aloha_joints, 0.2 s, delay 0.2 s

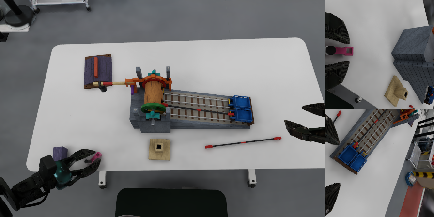R joints -75 -110 90 -126 -71 20 18, 396 -368 222, 60 43 -67, 58 -82 0, 71. L joints -24 85 -88 -101 48 -30 -5, 302 281 16, 54 -63 -56, -75 -66 1, 35. Camera 146 -4 860, 39 4 -92, 2 -100 -4
[-0.422, 1.478, -1.528, -1.766, 0.831, -0.518, -0.094, 0.37, -1.312, -1.922, 1.569, -2.203, -1.247, 0.354, 0.320, 0.75]

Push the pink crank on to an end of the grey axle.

[-0.422, 1.471, -1.527, -1.759, 0.829, -0.520, -0.091, 0.00, -1.312, -1.922, 1.569, -2.203, -1.247, 0.354, 0.320, 0.76]
